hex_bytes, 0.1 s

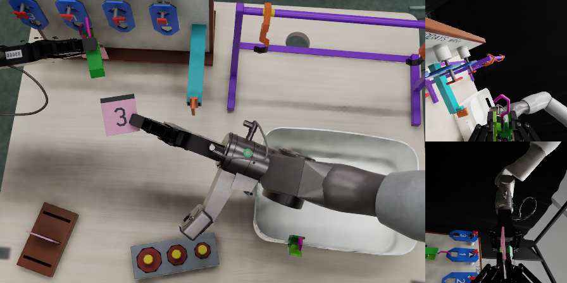R -115 740 253, -92 -25 29, 13 -92 -36, 2. L -176 680 344, 97 9 21, 16 -92 -35, 23. Camera 975, 0 96 28, 100 0 0

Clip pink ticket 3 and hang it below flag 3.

8067FB7EC7EA8217BFFFF7E87F38427F47FE7FDD2F
